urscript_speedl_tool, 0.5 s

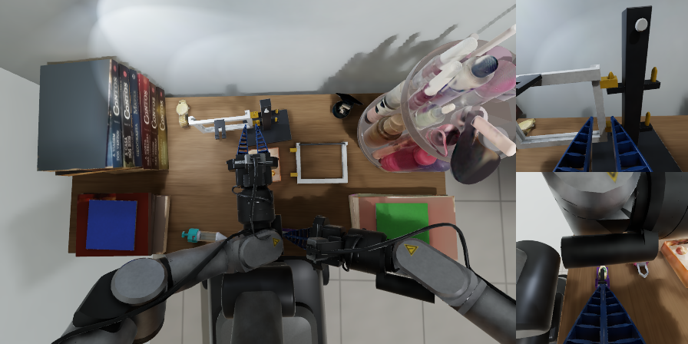R 48 650 -119, -85 53 5, 6 0 100, 0. L -46 601 150, -8 5 100, 100 6 7, 22. Camera 700, -5 100 7, 100 5 0

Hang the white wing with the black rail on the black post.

speedl(in_tool([0.024, 0.041, -0.022, -0.14, -0.19, 0.32]), a=5) # right
rq_move(223) # right
speedl(in_tool([0.008, -0.081, -0.125, 0.00, 0.00, 0.01]), a=5) # left
rq_move(199) # left
